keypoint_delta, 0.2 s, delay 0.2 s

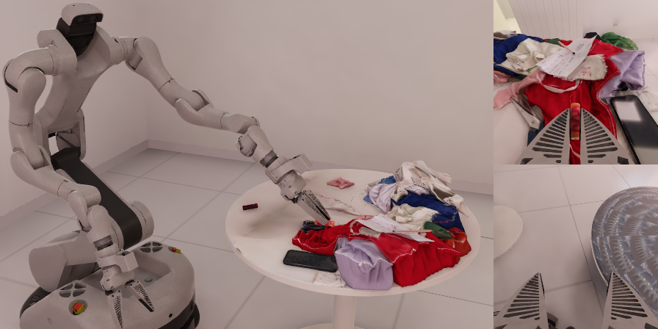R -340 1039 1468, 39 86 -31, -58 -3 -81, 119. L 243 761 1592, 68 67 -32, -43 0 -90, 16. Base. Camera 836, 0 34 94, 100 0 0

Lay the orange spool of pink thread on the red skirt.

R500500500497500496503500504 L502526478502501504498501496 B500500500
